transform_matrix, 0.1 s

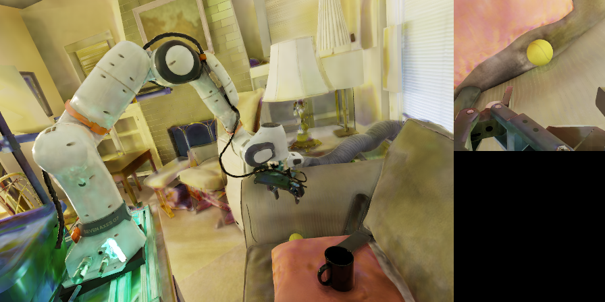R 602 49 245, 6 4 -100, -46 89 1, 88. Camera 190 -641 801, 28 90 -33, 90 -37 -24
matrix: -0.885 -0.461 0.058 0.602 -0.459 0.887 0.044 0.049 -0.071 0.012 -0.997 0.245; gripper: 0.088

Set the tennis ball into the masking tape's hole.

matrix: -0.792 -0.603 0.100 0.601 -0.599 0.798 0.065 0.043 -0.119 -0.009 -0.993 0.204
